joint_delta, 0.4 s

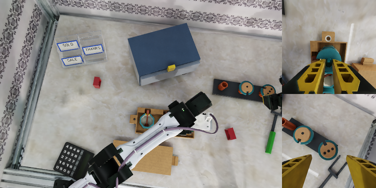R joints -20 117 92 -41 -22 -44, 469 -416 97, 48 21 -85, 46 -89 4, 79. L joints -48 129 112 -61 10 38, 308 -75 77, 1 -26 -96, -100 -7 1, 13. Camera 188 83 946, 24 3 -97, 13 -99 0

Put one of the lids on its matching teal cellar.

R500500500500498500501 L500517502504503500487
